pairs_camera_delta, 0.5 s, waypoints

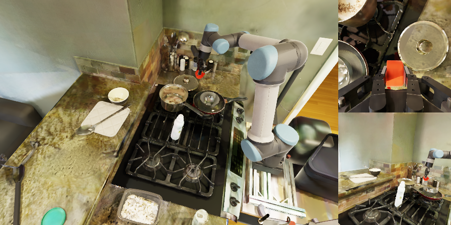R 198 -275 1323, -14 69 71, -16 -72 68, 28. Camera 1025, 0 -65 -76

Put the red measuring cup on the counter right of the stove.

position x=+79 y=+16 z=+117 rotation rx=+0.3 ry=+2.4 rz=-1.8 grip=-28
